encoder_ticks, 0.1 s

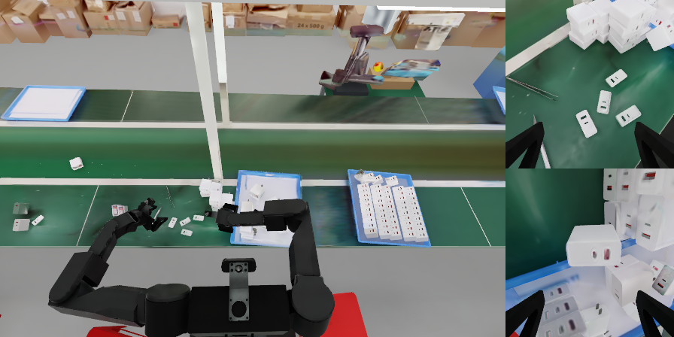R joints -70 4 103 -84 -50 -14 81, 446 50 104, 38 -15 -91, 89 -21 41, 81. L joints 29 -69 -42 83 63 -36 -24, 444 373 169, 54 -55 -64, -71 -71 1, 82. Camera -116 -16 1338, 57 -3 -82, -2 -100 2
1252,2099,3225,1095,1484,1893,2972,81,2379,1265,1568,2996,2769,1634,1771,82

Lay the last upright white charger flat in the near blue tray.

1245,2069,3236,1134,1483,1906,2964,83,2379,1265,1568,2996,2769,1634,1771,83
